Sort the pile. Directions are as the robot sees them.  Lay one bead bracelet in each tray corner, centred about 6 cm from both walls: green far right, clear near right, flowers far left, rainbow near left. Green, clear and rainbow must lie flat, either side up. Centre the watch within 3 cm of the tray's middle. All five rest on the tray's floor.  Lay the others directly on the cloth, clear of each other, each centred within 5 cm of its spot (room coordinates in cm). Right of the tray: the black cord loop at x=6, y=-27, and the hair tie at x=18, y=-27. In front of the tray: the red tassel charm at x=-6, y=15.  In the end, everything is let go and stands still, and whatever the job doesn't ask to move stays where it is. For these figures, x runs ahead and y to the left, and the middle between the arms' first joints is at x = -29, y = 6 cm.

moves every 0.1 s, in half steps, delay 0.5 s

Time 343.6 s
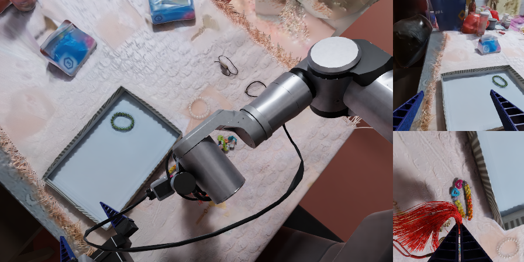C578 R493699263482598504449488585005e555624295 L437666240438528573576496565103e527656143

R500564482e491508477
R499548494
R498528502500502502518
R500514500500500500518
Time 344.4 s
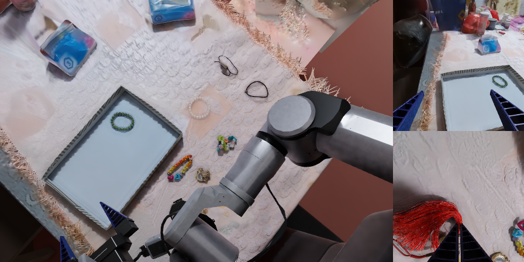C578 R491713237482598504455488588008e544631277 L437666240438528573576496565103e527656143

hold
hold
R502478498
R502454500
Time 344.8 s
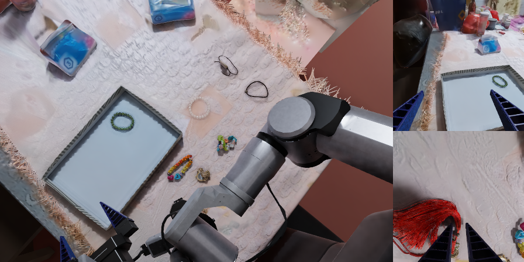C578 R491713237482598504455488588021e545631278 L437666240438528573576496565103e527656143

R503432528498508502500
R507422558496520503500
R511450596495532505500
R511480618493538507500e557478583
R500500500500500500500 L500504498
R500500500500500500500 L501504496
R500498469492498502500 L500504498
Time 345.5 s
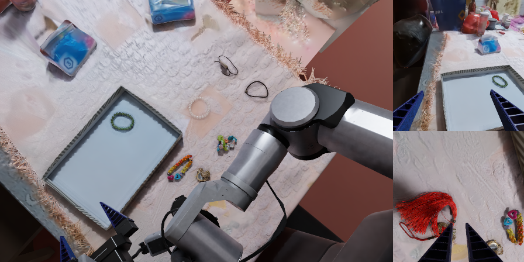C578 R492702243482598504461489592021e546628283 L437666240438528573576496565103e527656143

R501500524500508500500 L500504498
hold
hold
hold
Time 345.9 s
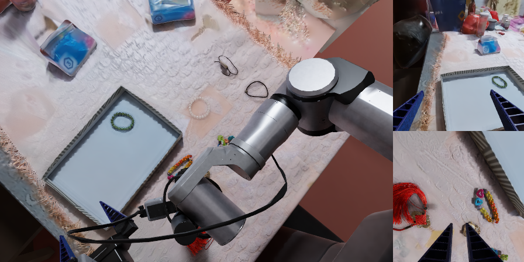C578 R493699247481598502468492594021e550625291 L437665240438528574576495565103e527656144

hold
R503500526498508502506
R506500550498516502506
R511500587496528503500
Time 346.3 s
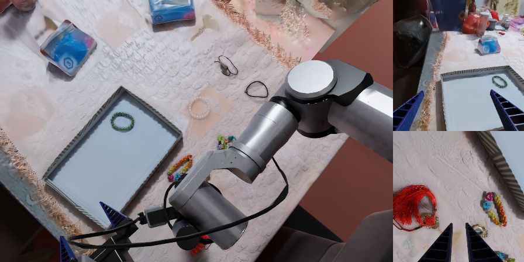C578 R493699250480598503471492595021e551625291 L437665240438528574576495565103e527656143

R514498611495536505500
R518498631495544505500
R517498629493544505500
R516500633493544505500
R516500633495544505500
R512508614497536505500
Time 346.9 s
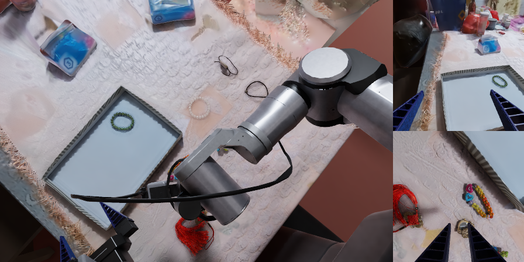C578 R494699263479598504486493599027e557624297 L437666240438529573576496565103e527656143

R510516594496530503500
R506526552496518501500
R503532524500508500500e506520491
R501522504e502518491
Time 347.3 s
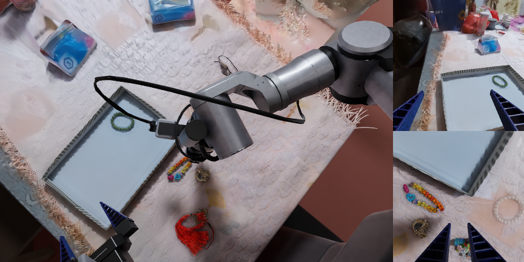C578 R498699290477597507518498598027e570622306 L437665240438529573576496565103e527656143

R500508500
hold
hold
hold
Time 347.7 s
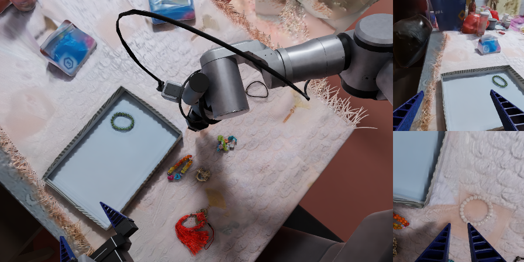C578 R499703306477597509535500594027e575621308 L437665240438528573576496565103e527656143

hold
R497516505
R497536507
R503546504
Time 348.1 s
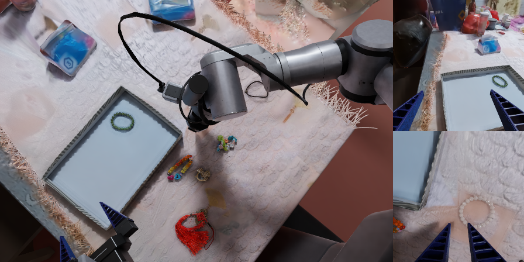C578 R500705306477597509535500594027e575624307 L437665240438528573576496565103e527656143

R502544502
R502528500
R504516499
R502506500500500500473
R502504500498500500473
R502502500500500500486
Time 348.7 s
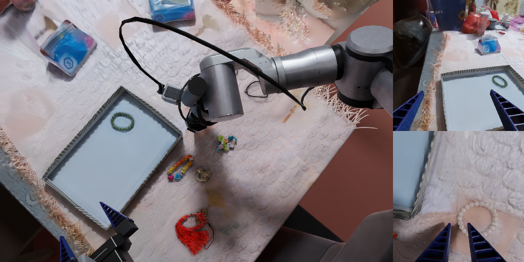C578 R498712307477597509535500594027e574626305 L437665240438528573576496565103e527656143

R502502500500500500494
R504504499500500500494
R504502499500500500494
R504484499
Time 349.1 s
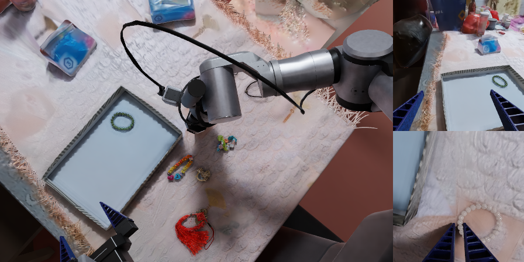C578 R499714307477597509535500594011e574627304 L437665240438528573576496565103e527656143

R502466500
R496444501
R492434502
R494446501
